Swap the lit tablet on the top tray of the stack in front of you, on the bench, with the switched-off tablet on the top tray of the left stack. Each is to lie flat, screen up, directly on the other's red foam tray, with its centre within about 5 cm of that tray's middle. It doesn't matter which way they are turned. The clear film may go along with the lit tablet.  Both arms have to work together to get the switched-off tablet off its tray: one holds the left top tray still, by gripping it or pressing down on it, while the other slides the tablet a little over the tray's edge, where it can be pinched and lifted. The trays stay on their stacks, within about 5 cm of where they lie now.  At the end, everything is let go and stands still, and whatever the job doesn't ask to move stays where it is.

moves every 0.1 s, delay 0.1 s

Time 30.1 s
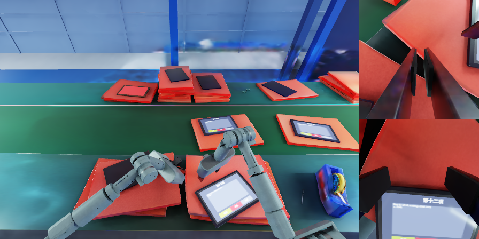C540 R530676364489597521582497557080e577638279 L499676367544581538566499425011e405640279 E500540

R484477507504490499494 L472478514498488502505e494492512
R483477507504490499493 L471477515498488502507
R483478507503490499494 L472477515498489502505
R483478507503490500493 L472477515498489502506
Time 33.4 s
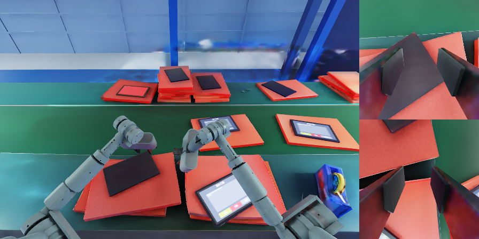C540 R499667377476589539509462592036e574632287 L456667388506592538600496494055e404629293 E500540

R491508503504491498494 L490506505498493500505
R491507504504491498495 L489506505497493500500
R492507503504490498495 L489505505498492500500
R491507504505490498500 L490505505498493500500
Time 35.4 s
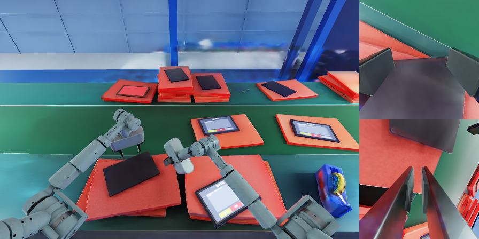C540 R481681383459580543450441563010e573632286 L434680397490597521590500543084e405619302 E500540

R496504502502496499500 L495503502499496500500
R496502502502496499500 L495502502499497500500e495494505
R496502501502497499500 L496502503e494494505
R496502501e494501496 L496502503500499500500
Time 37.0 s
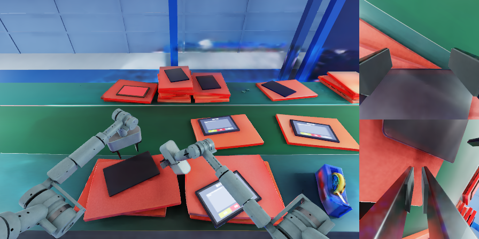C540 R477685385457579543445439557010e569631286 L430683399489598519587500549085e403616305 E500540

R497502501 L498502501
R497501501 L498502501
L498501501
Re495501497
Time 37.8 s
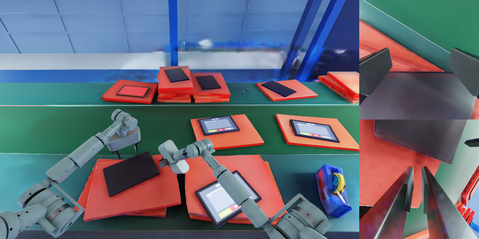C540 R475684386456579544444438556010e567630286 L429684400489598519587500549085e402615305 E500540

hold
R500502500 L500501500
R500503500 L500502500
R500502500 L500502500
R500502500 L500502500
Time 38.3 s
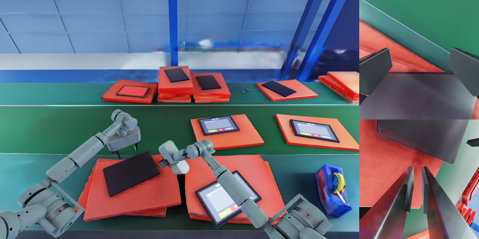C540 R476685386457579543444439556010e567631286 L429684400489598519587500549085e402615305 E500540

R500502500 L500503500
R500502500 L500503500
R500502500
R500503500
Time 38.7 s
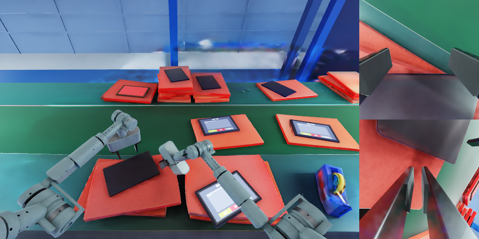C540 R476686386457579543444439556010e567631285 L429685400489598519587500549085e402615305 E500540

R500502500
R500502500
R500503500
hold
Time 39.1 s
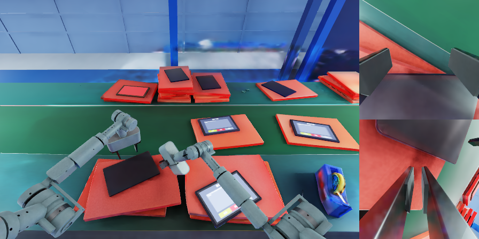C540 R476687387456579544445438556010e567631285 L429685400489598519587500549085e402615305 E500540

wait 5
R500502500
hold
hold
hold
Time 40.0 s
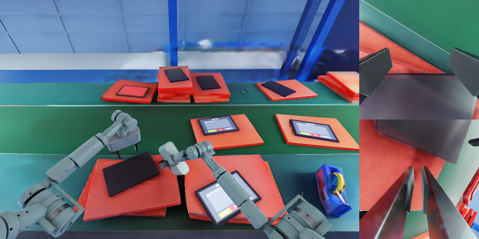C540 R475687387456579544445438556010e567631285 L429685400489598519587500549085e402616305 E500540

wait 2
L500501499
L501502499
L501502498
hold
L500502499
L501502499
L501502498
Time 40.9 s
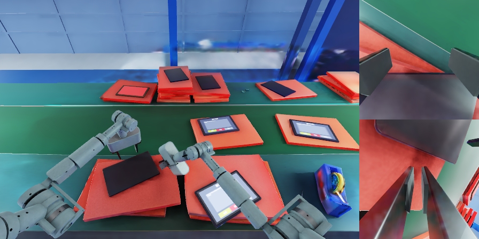C540 R475687387456579544445438556010e567631285 L429686400489598519587500549085e402616305 E500540

L501501498
L501502499
L500503500
L500502500
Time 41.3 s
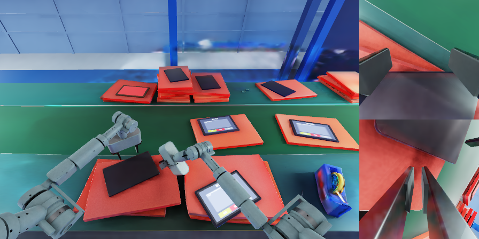C540 R475687387456579544445438556010e567631285 L430687399490598519587500549085e402616304 E500540

L500502500
L500503500
hold
L500502500
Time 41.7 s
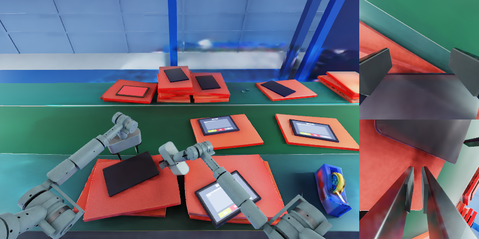C540 R475687387456579544445438556010e567631285 L429687400490598519587500549085e402617304 E500540

L500503500
hold
L500502500
L500503500
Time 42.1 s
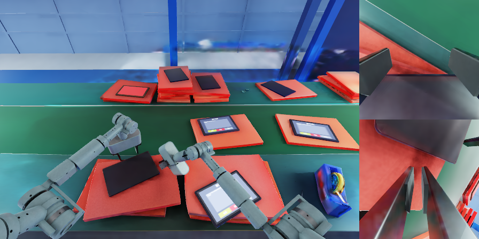C540 R475687387456578544445438556010e567631285 L429688400489598519587500549085e402617304 E500540

L500500500
L500500500
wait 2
L502498495
L503495491
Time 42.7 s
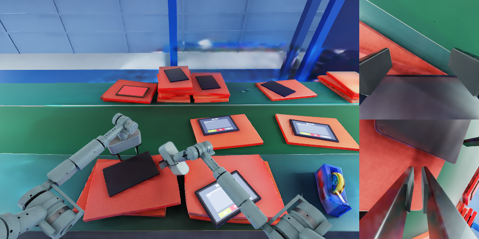C540 R475687387456578544445438556010e567631285 L429688399489597520587500549085e402617304 E500540

L504497489
L506500488500501500500
L504501493
L504501493500502500500
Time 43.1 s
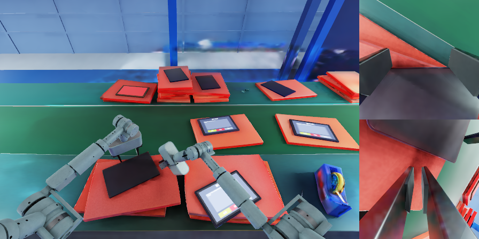C540 R475687387456578544445438556010e567631285 L431687396489597520588500548085e401621301 E500540

L505500490500503500500
L505501487499503500500
L506500488500503500500
L506501488500503500500
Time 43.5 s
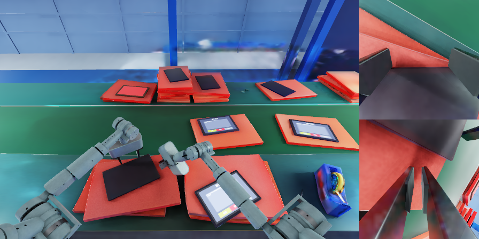C540 R475687387456578544445438556010e567631285 L433687392489597521589500546085e400623299 E500540

L506501488500503500500
L505501488500503500500
L505501488499503500500
L506501488499504500500
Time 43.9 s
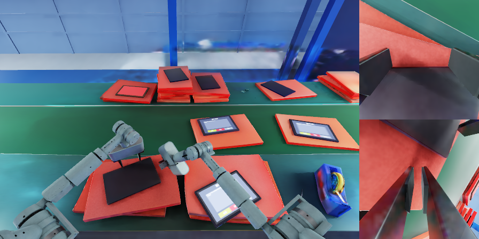C540 R475687387456578544445438556010e567631285 L435687387490597521591500542085e399627295 E500540

L506501488500504500500
L506502487500503500500
L506502487500503500500
L505501487500503500500
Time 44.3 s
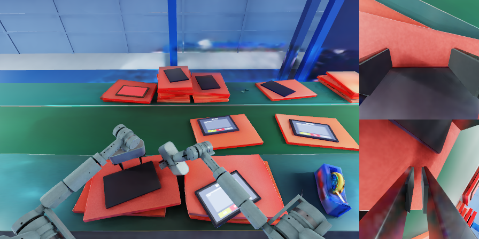C540 R475687387456578544445438556010e567631285 L437687383491597522593500537085e398629293 E500540

L505501487499503500500
L506502487499503500500
L506502487500503499500
L505501487500503500500
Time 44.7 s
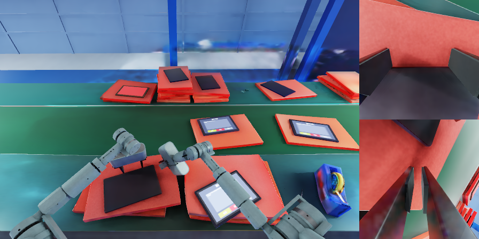C540 R475687387456578544445438556010e567631285 L440687377492597523595500532085e398632290 E500540

L506502487499503500500
L506502487499503500500
L505501487500503500500
L506501487500503500500
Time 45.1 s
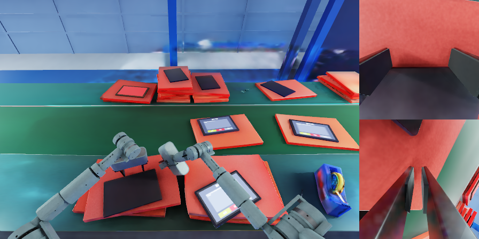C540 R475687387456578544445438556010e567631285 L442687372493597523596500529085e397634287 E500540

L506501487499503500500
L506502487499503500500
L506501487500503500500
L505501487500503500500
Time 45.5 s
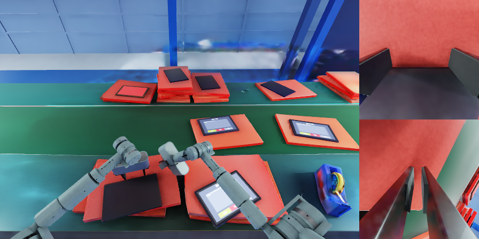C540 R475687387456578544445438556010e567631285 L445687367494597523597500524085e396636284 E500540

L505502487500503500500
L506502487499503500500
L506501486499503500500
L503498492
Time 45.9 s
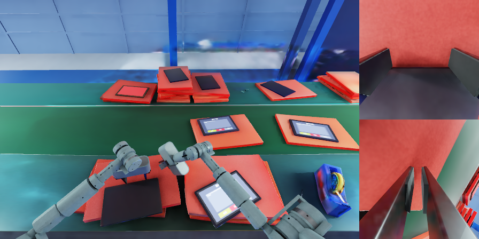C540 R475687387456578544445438556010e567631285 L447687362495597523598501520085e396638282 E500540

L501495498
L500488496501502502500
L500483491503503504500e503502497
L502482483505505507500e503505493
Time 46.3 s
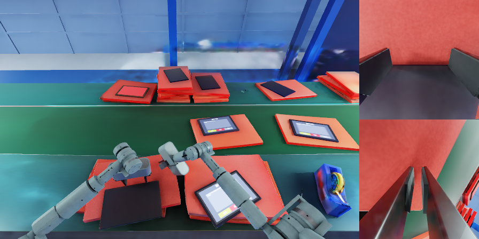C540 R475687387456578544445438556010e567631285 L448683358492597523598504517085e396638281 E500540

L503482476505507509500
L503482473505508509500
L503481474506508509500
L502487480505506507500e509508487
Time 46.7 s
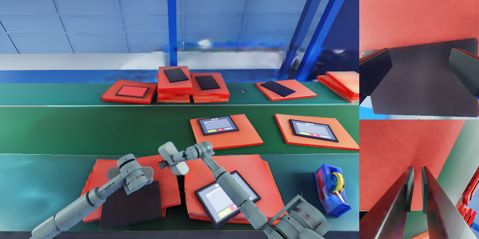C540 R475687387456578544445438556010e567631285 L449675347482593533598517506085e397640278 E500540

L502493487503505505500e512510485
L502494487502504505500
L502494487503504505500
L501497493502502502500e509507487
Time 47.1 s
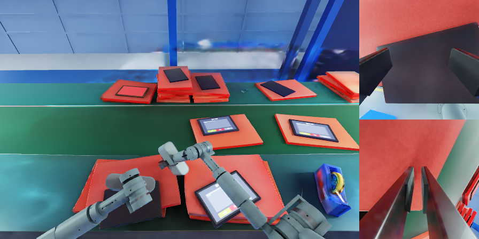C540 R475687387456578544445438556010e567631285 L450672341477589539597525501085e400643274 E500540

L501499492503504504500e512510483
L502500487504506508500
L501501490503504506500
L501501492504505507492e507508482
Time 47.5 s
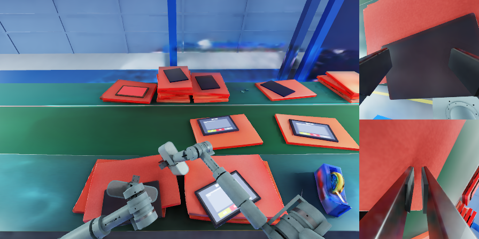C540 R475687387456578544445438556010e567631285 L450671337473585545595532496085e402646269 E500540

L501501489505507510492e508511476
L502504485505508509492
L501504486506508510494
L500503487506508511493e508513463
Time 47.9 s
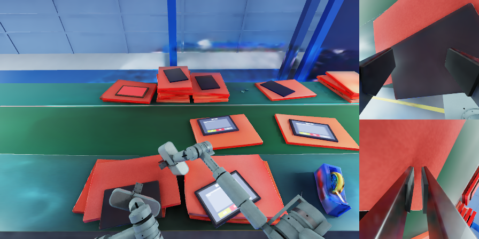C540 R475687386456578544445438555010e567631285 L449672333465576556588547491074e404649260 E500540

L501503486505508510494e512515452
L501505484505507509492
L501505484505507510493
L501504486505508510493e505507455
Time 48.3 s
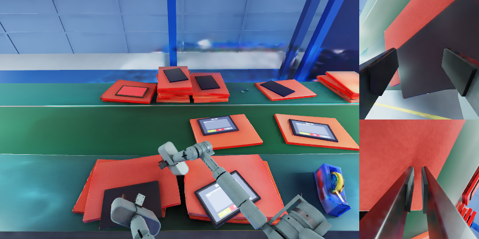C540 R475687386456578544445438555010e567631285 L450672327461564566577562485064e406654244 E500540

L501504485505507510494e502505455
L500504484505507510492
L501504485505508510494
L501503486506508511493e494500465
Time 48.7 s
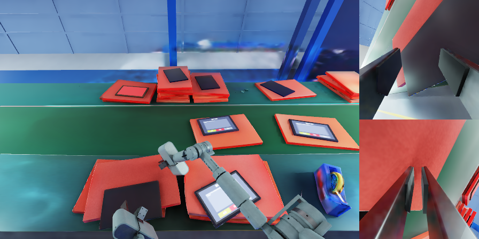C540 R475687386456578544445438555010e567631285 L451673322461552576565574483054e405655228 E500540

L501504486506507510494e493499466
L500505485505507510492
L500503486505508511494
L500504488505508510495e488497476
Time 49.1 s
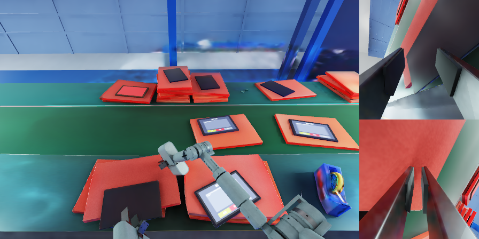C540 R475687386456578544445438555010e567631285 L451674317463538585550585484045e400655218 E500540

L500506488505508510500e489496475
L500509489506507511500
L500510491506507510500
L500506495503505506500e497496481
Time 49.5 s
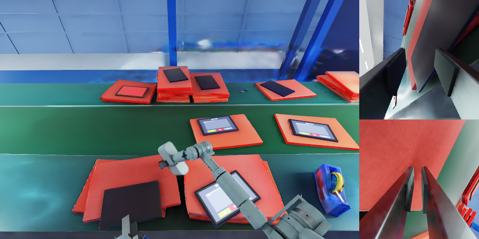C540 R475687386456578544445438555010e567631285 L451678312468525591535593486042e395654210 E500540

L501506496503504506500e501495475
L500509493503505507500
L500507495503505506500
L500505496504504506500e499496483
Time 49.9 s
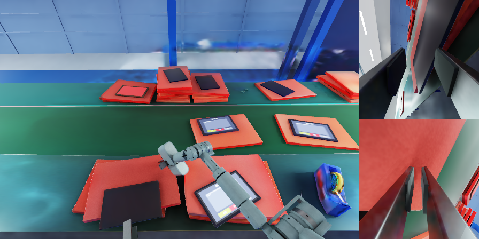C540 R474687386456578544445438555010e567631285 L452680310473519594526596488042e393653205 E500540

L500506496504504506500e502495478
L498508494502504506500
L500505496502503504500
L500504498502502503500e504496485
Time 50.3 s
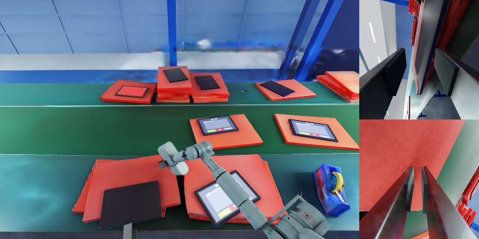C540 R474687386456578544445438555010e567631285 L452682308477513597518598491042e392651200 E500540

L500505500502503504500e506495481
L498506498502502504500
L499505499502502504500
L500504500502503503500
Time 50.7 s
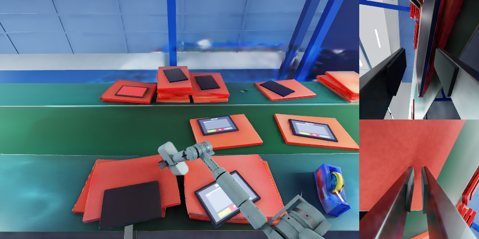C540 R474687386456578544445438555010e567631285 L452684308481508598512599494042e392650197 E500540

L500503500e504496488
L500503500501501502500e507496485
L497504499501500503500
L501503499501502502500
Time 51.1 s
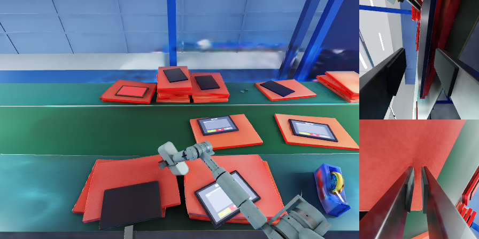C540 R474687386456578544445438555010e567631285 L452686308484505599507600496042e393649195 E500540

L500503500501502502500
L500503500501502502500e501499496
L500503500501502502500e502498494
L499503500501501502500
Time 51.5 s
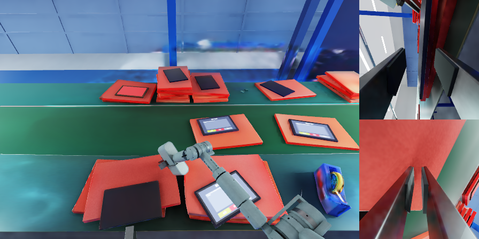C540 R474687386456578544445438555010e567631285 L452687308486502599504600498042e392649194 E500540

L499503500501501502500
hold
L500501500501501501500
L500502501501501502500
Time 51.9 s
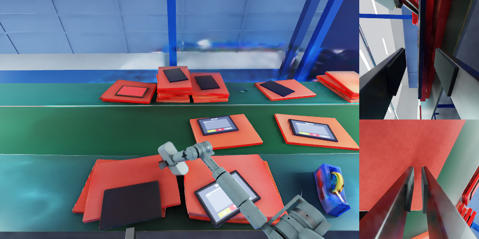C540 R474687386456578544445438555010e567631285 L452688308488502599502600498042e392649194 E500540

L500503501501502502500
hold
Le503499497
Le504499496
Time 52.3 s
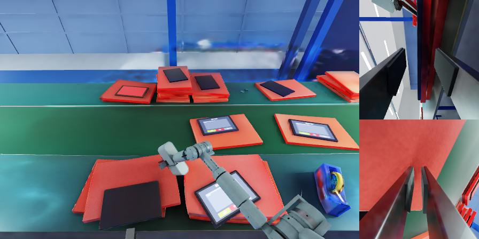C540 R474687386456578544445438555010e567631285 L452688308490500599500600500042e391649195 E500540

hold
hold
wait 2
L499501503
L499500505
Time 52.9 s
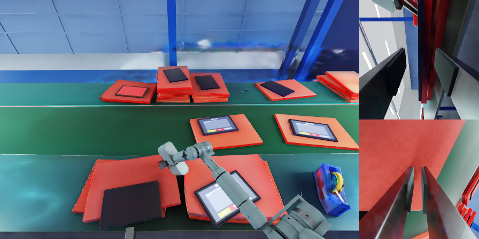C540 R474687386456578544445438555010e567631285 L452688309490500599499600500042e391649195 E500540

L498499509
L497500512
L497500513
L497500513
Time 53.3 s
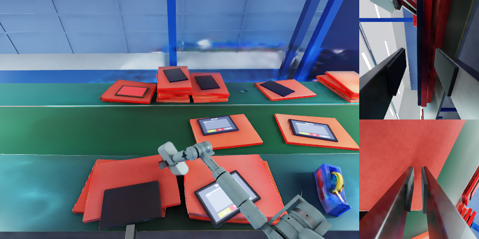C540 R474687386456578544445438555010e567631285 L451689312490500600499600500042e391650197 E500540

L497499513
L497499513
L497499513501499500500
L497499513
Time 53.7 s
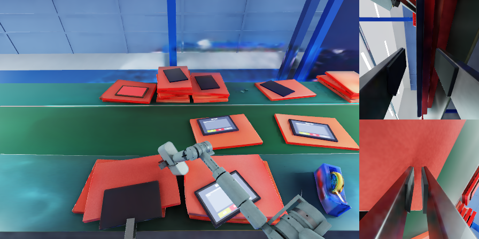C540 R474687386456578544445438555010e567631285 L450689317490500599500600500042e391651199 E500540

L498500510
L498500507
L499500504500500501460
L500500501500500500460
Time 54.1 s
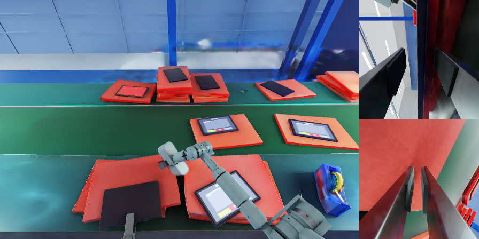C540 R474687386456578544445438555010e567631285 L449688321489499599500600501024e391651202 E500540

L500500500500500500476
L500500500500500500491
L500500500500500500491
L500499500500500500491
R500497500
R500494500
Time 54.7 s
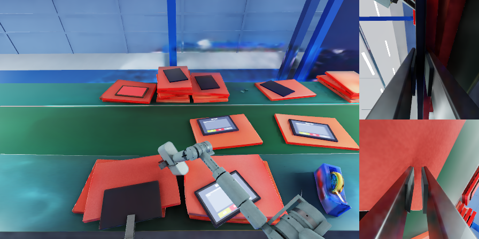C540 R474687386456578544445438555010e567631285 L449688321489499599499600501009e391651202 E500540

R499494500 L500498500
R499494500 L499495500
R501490499 L498490500
R502486498 L497486501500501500491
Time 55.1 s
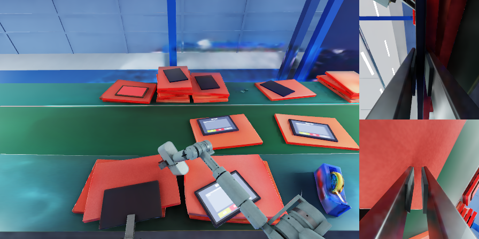C540 R475686385456579543444439556010e567631285 L449688321489500599500600500009e390651201 E500540

R505481494502501502500 L491482503500503500491
R509478489503502503500 L485478504501503500491
R515478482504502503500 L478477506501504500491
R518479478505502504500 L473478508500506500491
